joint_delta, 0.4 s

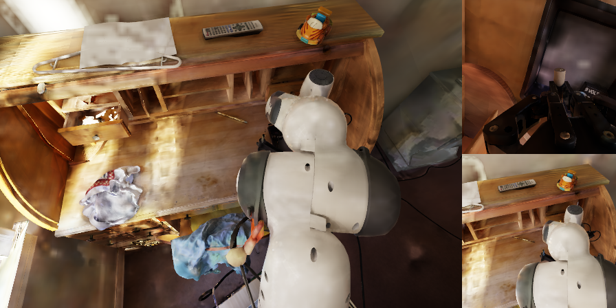R joints -32 39 -18 -96 13 146 -50, 545 491 269, 19 10 -98, -98 6 -18, 13. Camera 3 179 1026, 26 42 -87, 85 -53 0

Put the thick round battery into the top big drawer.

R503492497495494494503487
